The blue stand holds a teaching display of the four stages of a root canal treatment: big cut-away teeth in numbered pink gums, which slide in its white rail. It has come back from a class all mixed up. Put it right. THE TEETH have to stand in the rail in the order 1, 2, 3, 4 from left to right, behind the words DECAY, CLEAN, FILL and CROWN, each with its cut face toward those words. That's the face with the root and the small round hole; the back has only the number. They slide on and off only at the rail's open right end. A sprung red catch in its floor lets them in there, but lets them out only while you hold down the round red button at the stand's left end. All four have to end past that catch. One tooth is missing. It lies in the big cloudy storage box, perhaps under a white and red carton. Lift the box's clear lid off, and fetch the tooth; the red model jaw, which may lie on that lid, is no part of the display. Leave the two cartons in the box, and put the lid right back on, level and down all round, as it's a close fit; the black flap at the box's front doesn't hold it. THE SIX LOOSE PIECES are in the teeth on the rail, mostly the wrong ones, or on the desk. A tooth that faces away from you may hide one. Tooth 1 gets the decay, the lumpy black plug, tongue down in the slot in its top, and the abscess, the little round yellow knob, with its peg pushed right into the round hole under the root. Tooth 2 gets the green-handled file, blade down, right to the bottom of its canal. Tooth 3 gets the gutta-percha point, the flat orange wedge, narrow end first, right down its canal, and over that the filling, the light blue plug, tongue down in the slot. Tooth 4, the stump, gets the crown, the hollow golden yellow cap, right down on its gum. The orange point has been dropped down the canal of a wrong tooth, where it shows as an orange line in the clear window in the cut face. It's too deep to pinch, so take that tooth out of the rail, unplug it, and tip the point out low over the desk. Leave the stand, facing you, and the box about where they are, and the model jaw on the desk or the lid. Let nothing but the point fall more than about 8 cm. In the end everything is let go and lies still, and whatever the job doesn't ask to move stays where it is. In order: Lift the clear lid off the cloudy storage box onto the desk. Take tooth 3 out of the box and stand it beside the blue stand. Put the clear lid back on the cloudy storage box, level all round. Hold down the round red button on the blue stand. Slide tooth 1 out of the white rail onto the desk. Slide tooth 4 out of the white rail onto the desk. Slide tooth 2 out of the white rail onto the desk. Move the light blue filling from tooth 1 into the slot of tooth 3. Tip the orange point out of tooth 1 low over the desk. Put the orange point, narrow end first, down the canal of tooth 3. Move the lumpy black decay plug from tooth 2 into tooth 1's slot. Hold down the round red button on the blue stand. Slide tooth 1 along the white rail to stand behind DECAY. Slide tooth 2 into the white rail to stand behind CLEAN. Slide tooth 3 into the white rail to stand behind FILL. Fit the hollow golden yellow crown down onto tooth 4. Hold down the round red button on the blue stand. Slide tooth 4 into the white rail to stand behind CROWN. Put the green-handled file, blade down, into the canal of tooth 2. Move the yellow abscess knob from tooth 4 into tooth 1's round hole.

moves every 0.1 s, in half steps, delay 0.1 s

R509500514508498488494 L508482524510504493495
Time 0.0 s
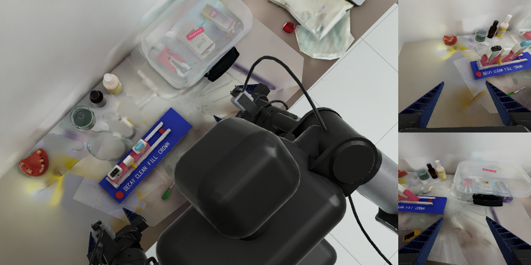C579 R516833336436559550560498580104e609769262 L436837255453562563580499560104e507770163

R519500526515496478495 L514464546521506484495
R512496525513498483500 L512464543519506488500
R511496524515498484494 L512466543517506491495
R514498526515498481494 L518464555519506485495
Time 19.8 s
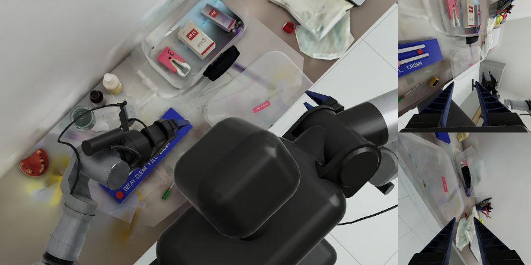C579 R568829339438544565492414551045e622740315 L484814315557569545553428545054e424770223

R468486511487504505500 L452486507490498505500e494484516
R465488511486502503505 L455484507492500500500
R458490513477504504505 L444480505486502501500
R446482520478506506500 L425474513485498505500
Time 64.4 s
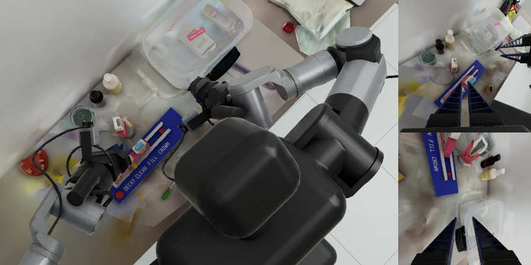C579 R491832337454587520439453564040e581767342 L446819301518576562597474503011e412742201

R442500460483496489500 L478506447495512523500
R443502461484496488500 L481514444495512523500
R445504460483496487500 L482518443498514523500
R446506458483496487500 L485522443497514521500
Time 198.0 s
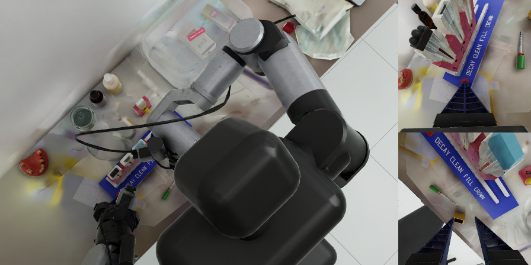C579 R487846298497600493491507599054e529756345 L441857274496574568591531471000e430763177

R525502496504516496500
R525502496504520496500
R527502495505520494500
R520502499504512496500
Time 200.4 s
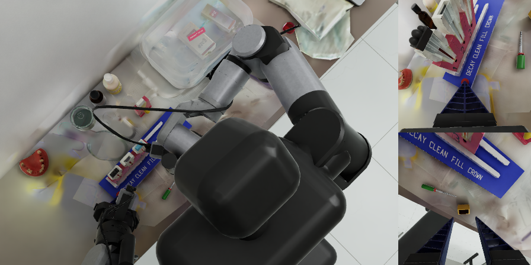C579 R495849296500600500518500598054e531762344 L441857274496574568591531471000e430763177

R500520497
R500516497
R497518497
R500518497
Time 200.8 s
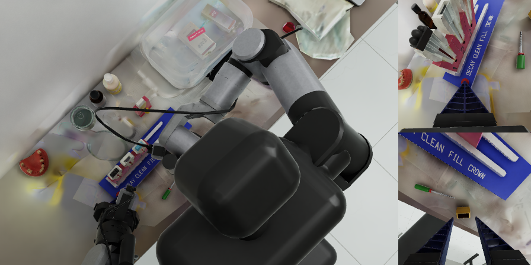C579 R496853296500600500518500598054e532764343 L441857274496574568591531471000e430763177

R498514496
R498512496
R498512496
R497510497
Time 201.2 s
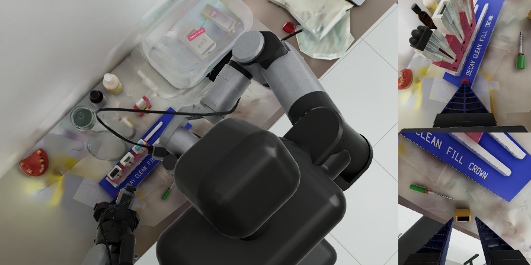C579 R496856296500600500518500598054e532765342 L441857274496574568591531471000e430763177

R497508497500498500494
R497508497501498501494
R498506496499498501460
R498502496499500501460
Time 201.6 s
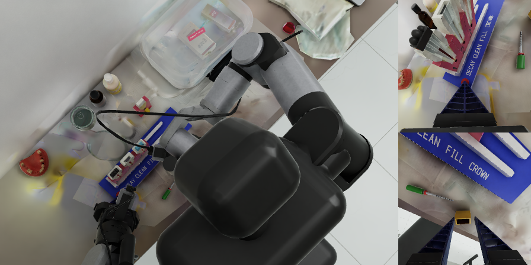C579 R496857296500600500517500598037e532766341 L441857274496574568591531471000e430763177

R499500499500500500464
R499500499500500500464
R499500499500500500464
hold
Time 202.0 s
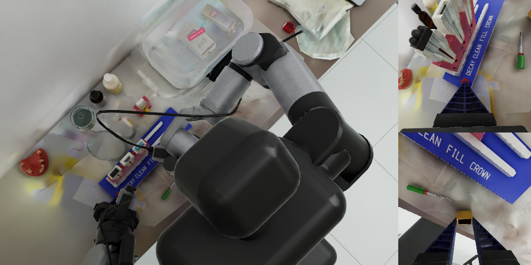C579 R495857296500600500518500598036e533765342 L441857274496574568591531471000e430762177

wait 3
R497478500500500503490 L500478497
R494454503499500507490 L498454496
R485450513499500518490 L499444501497496494514
R477458519500500527490 L502442510495492487506
R477462516498502528490 L503444514495488479500
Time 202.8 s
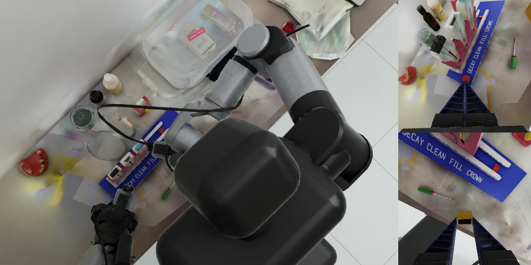C579 R493849298488599500518502598036e537762346 L441849272498577564593524474007e426755178

R478462515497502530490 L505448515492484473500
R479464516497502530490 L503448517490482472507
R479464516498502528490 L504448520493482472507
R481462515500502530490 L504450520493482472508
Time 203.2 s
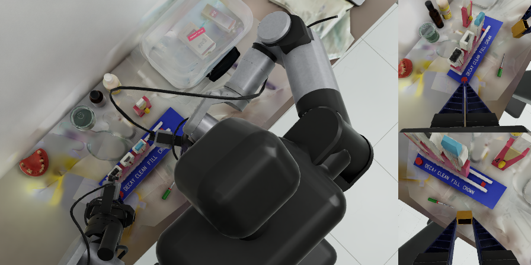C579 R487842302467594500519507598036e548759351 L443840273507582558599501487009e420746182

R481462515498502531490e568496509 L506450522495482470505
R485464513497500530490e571498506 L507450525496482472507
R484462515498502528490 L505452524496484472505
R486462515498502528490 L505454524497484470506
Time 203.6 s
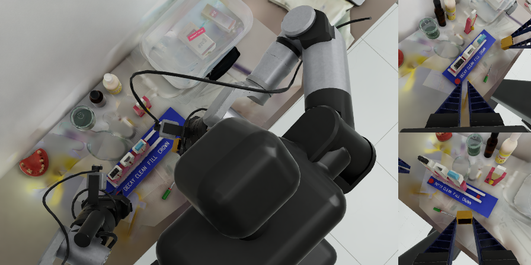C579 R483834306447585500518511598036e561757352 L445831276518582554597477502017e416739185

R485462513497502530490 L504456525497484470500
R489464515498502528490 L505460527499486469506
R489462515498502528490 L505460530499486469505
R491462513497502530490 L505462530497486468507
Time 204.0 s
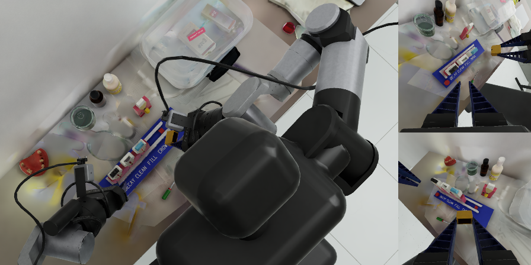C579 R479826310429571500516516597036e574755351 L448823280532578554588454514024e415735187

R492462514497502530490 L508460532500486467505e500518503
R495462512498502528490 L510464534502488466506e503528503
R493462513498502528490 L514468532500490465500
R496462513498502528490 L511470535502490466506
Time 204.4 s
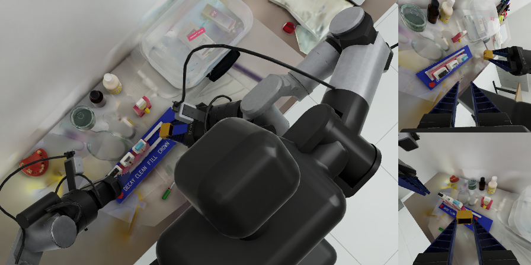C579 R476817312415552500513521597036e586754347 L451816286547568557571433522032e415739189

R496464519500504527490e559510462 L513472536503492465505
R496466516498504528490e556518457 L514476535501492463507
R495464517498504528490 L514476538500492465505
R496468516498502526490 L516478539500496465500
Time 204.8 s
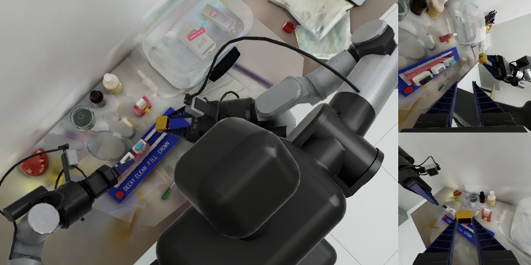C579 R475809316406533502510523597036e597757339 L455811293561553560548416525040e416748193

R494466516500502527490 L516478539503496465500
R498482511499502516490e533530449 L514480538503496465500
R503496508e517514472 L517484538501496463500
R502496504 L517486540501498463500
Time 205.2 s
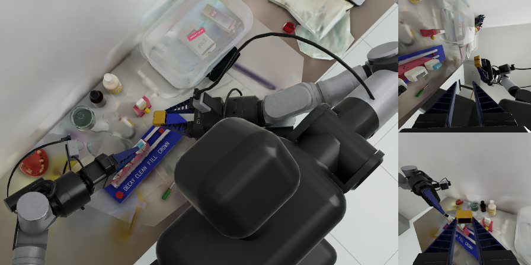C579 R474804318402522502508525596036e603761332 L460807300572534561523406525041e418759199

L516488539500498465500
L513490539500498467500
L511492532500500473500e524546542
L508494527501500479500
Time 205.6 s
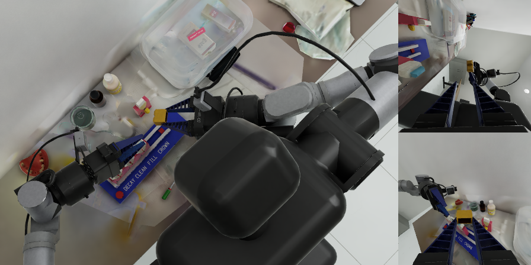C579 R474804318402521502508525596036e604761331 L465805307578514561497403525041e422769208

L501496517500498489500
L501496514500500492500
L503494514500500489500
L505496515500500489500
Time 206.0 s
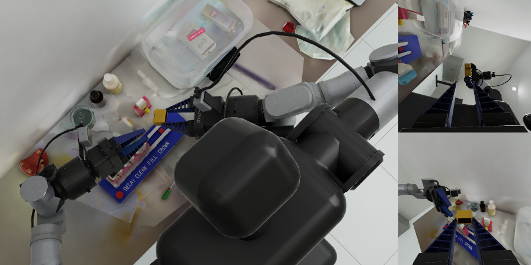C579 R474804318402521502508525596036e604761331 L465805309579508561490404526041e425773212

L505498513501500490500
L503496514501500490500
L502496513500500492500
L500496511500500494500
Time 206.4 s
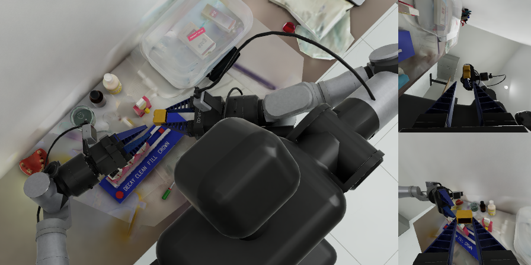C579 R474804318402521502508525596036e604761331 L467805311580502560482405527041e427775216

L502496507
L502496507500500497500
L500496506
L499496504
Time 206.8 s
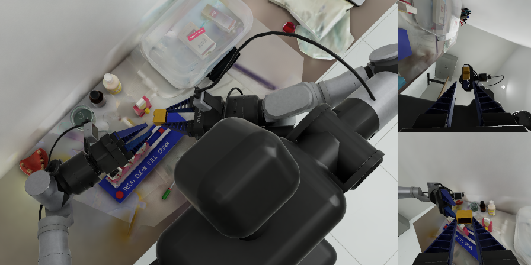C579 R474804318402521502508525596036e604761331 L467805312580501560481406527041e427776217

L499496504
L500496503
L500496503
hold
hold
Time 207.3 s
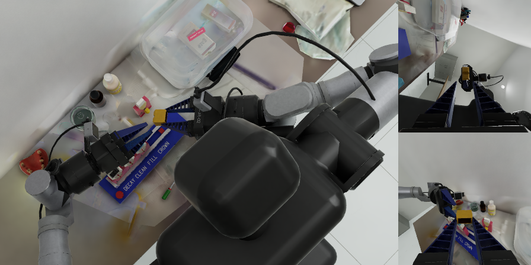C579 R474804318402521502508525596036e604761331 L467804312580501560481406527041e427776217

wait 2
L512498508
L520498513
L525496515
L519500512
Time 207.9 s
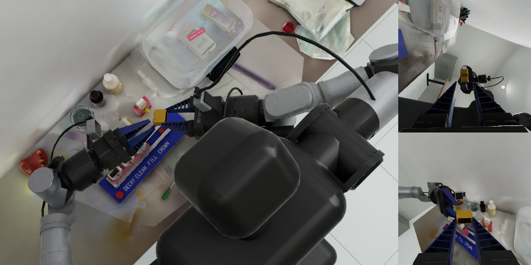C579 R474804318402521502508525596036e604761331 L470804315580501561481406527041e428776218

L516500509
L513502507
L512502505
L512502505
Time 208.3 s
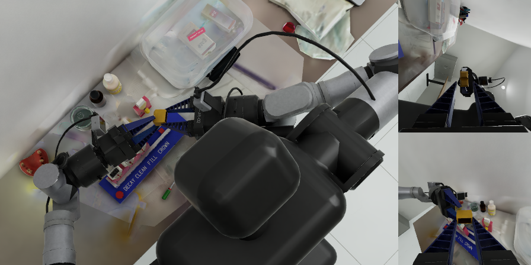C579 R474804318402521502508525596036e604761331 L472804317580501561481406527041e428777219

L509500503
L509500503501500499491
L509502505501500499491
L506504503499500499463
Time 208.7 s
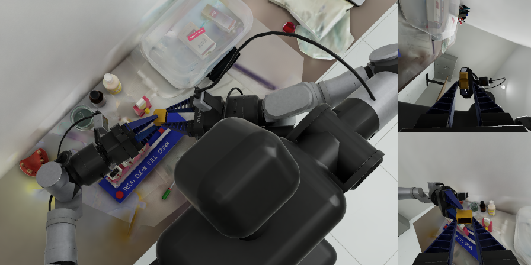C579 R474804318402521502508525596036e604761331 L474803318580500560480406526033e429777220

L500504500499500501467
L500500500500500500481
L500500500500500500481
L500502500500500500481
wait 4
R500500500500500500514
R500500500500500500514
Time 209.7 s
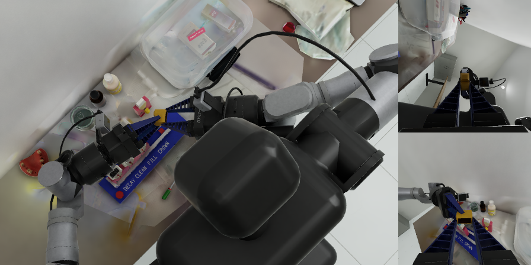C579 R474804318402521502508525596042e604761331 L474804318580500560480406526020e429778220

R500500500500500500512
hold
hold
hold
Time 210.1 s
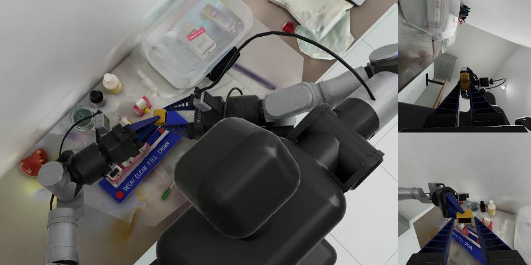C579 R475804318402521502507525596049e607759330 L474804318580500560480406526020e429777220

hold
R527494500
R555488499
R551500507508498488500 L507508504505502515490
R534510513516494480500 L514516508510502531490
R517510513520486478500e467422576 L514514508514504535490
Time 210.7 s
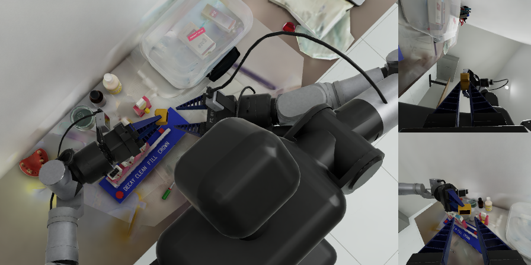C579 R484804319404528501507519598049e609751331 L475806319580507560491403523020e428776220

R510514512522484474500 L513514507514506535490
R509514517523484472496 L507514510514508535490
R509512514520482472500 L505512510514508535490
R509512517519482474495 L502512513515508533490
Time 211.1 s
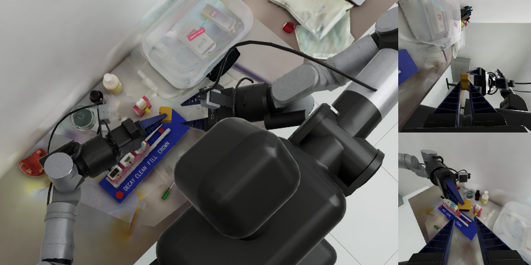C579 R487809321414550495496503600045e599735345 L477810321579523558520403511020e425773222

R508510518520482475500 L502512510517510535490
R508512518520480475500 L499512513517510535490
R509512517519478474500 L496510513515510533490
R509512522519478474500 L493510513517512532490e496492513
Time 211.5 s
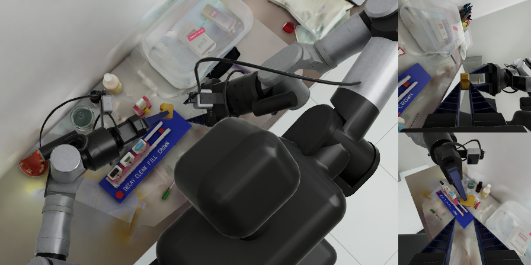C579 R489812323425565490482494598043e592726350 L477812324576534556541409500020e423770224

R508512524517478475500 L492508512518512533490e498494511
R508514524515478475495 L492506514517512532490
R506514522515476475495 L491506513517514532490
R508514524515476475500 L488512513517514532490
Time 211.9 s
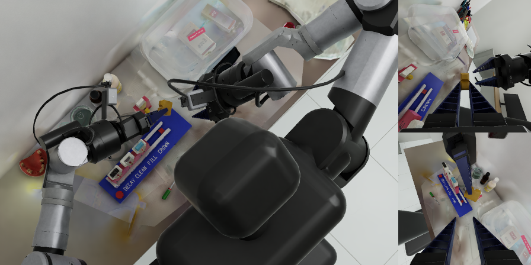C579 R492815327441580486463489592039e583720353 L476814327572544554560422484020e422767227

R509514522512476475500 L486512512515514531490
R509514522512474475500 L486512512515516531490
R508514524512474475500e459504511 L485514513517516532490
R509514522509474476500e461510510 L485516513514516532490
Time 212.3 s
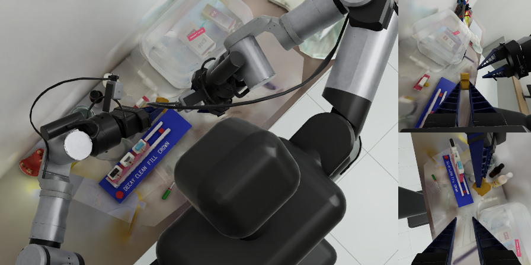C579 R495819330461590483443491582039e574718356 L473817329566554552574441468020e421764231

R508514521508474477500 L485516510514516532490
R508514521506474479500 L485516510514518532490
R506512520505474480500 L483520509512518531490
R503508517504484487500 L481520509512518531490e505500513
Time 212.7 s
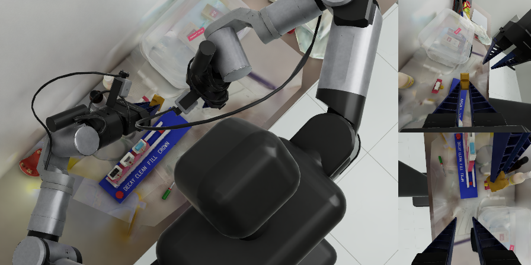C579 R498822333480596480427499568039e566719357 L469821332559563550580463453020e421761234

R499502510501496496500 L476524508512516531490e505500510
R499500504 L479522508511516529490
R500500503 L482520505508514527490
L487516505506510520490
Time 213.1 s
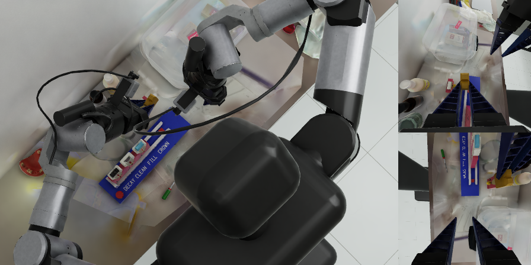C579 R498823334482596480426500567039e563720358 L464826333549572549579486441020e421760237

L490514502505508515490
L492512500503508511490
L493508502502508510490
L492510500502504510490
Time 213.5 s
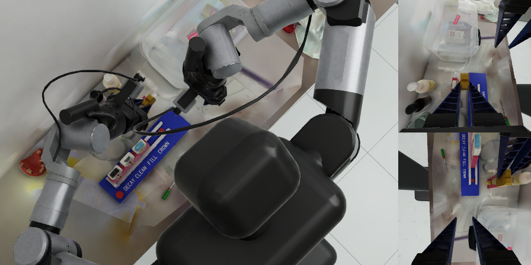C579 R498823334482596480426500567039e563720358 L463828334546574548577493437020e421760238

L492508500503504511490
L493508499503506508490
L492504500503504506490
L492504500
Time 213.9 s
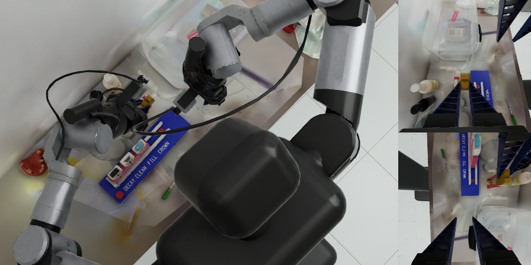C579 R498823334482596480426500567039e563720358 L462829334544576548575499434020e422759238

L494504500500500503490
L494504500
L496502499
hold
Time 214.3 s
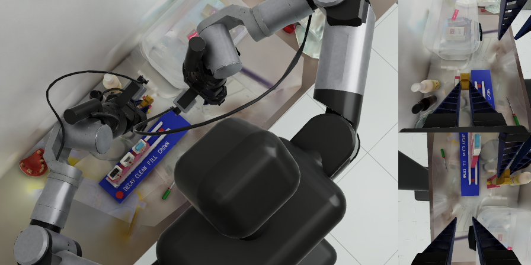C579 R498823334482596480426500567039e563720358 L462830334543576548575499434020e422759239

hold
L485508508
L476516514499502501490
L482512511
L485508510
L485510510
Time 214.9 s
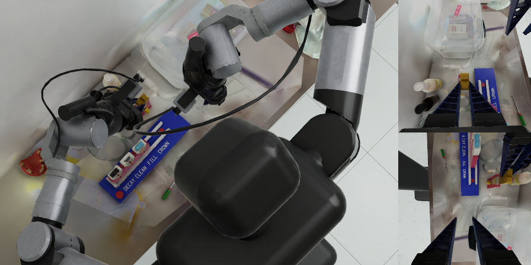C579 R498823334482596480426500567039e563720358 L458832336543577547574500433020e423760240

L485510510500500500490
L490506505
L496506502
L500510500
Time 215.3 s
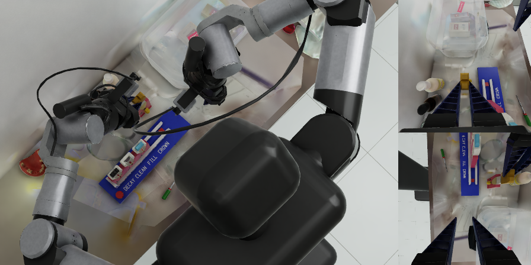C579 R498823334482596480426500567039e563720358 L456834337543577547574500433020e424761242

L500512500
L500508500
L500508500
L503510500
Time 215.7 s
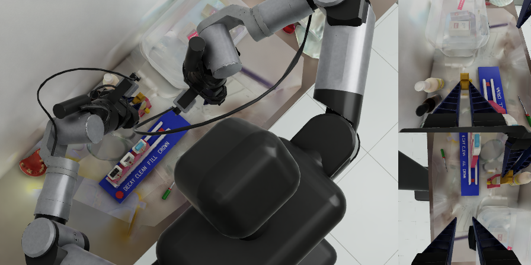C579 R498823334482596480426500567039e563720358 L456836337543577547574500433020e425762242

L501512499
L501508499
L501504499
hold
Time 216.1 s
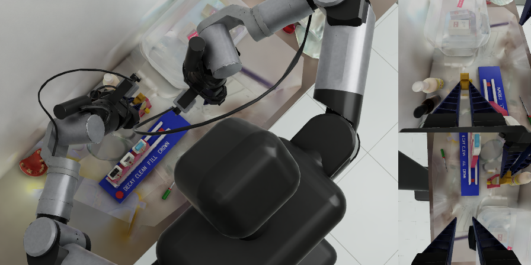C579 R498823334482596480426500567039e563720358 L456837337543577547574500433020e425763242

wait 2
L500512500
L500524500
L499520499
L499512499
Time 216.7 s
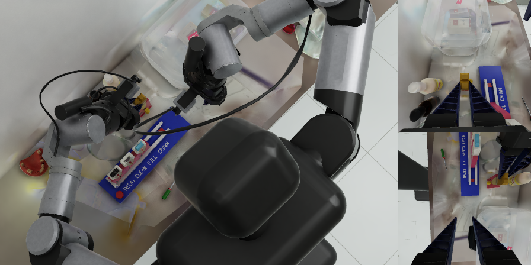C579 R498823334482596480426500567039e563720358 L456840337543577547574500433020e426764243

L500504500500500500514
L500502500501500499511
L500500500500500500508
hold
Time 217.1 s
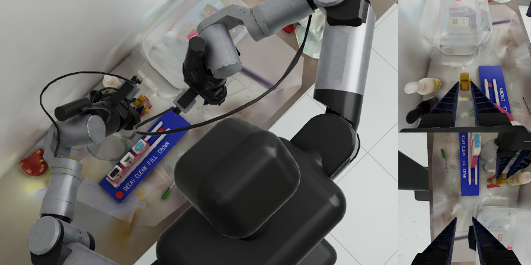C579 R498823334482596480426500567039e563720358 L456841337543577547574499433030e427764243

hold
hold
L488478486
L475456474
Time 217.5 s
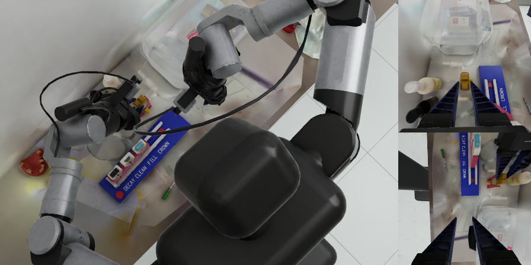C579 R498823334482596480426500567039e563720358 L455838335543577547574500433030e424762239

L483444465504494501500
L507442460507490501500
L516460463506494500500
L515468457506492500491
